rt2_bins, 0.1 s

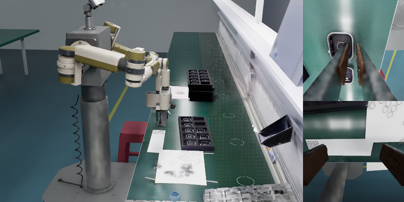R 413 -160 150, 0 0 -100, 0 -100 0, 84. L 360 114 36, 0 0 -100, -100 0 0, 12. Camera 516 -1839 869, -10 93 -34, 99 10 0

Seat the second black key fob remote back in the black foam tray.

0 128 128 128 128 128 128 0 128 128 127 128 128 128 222
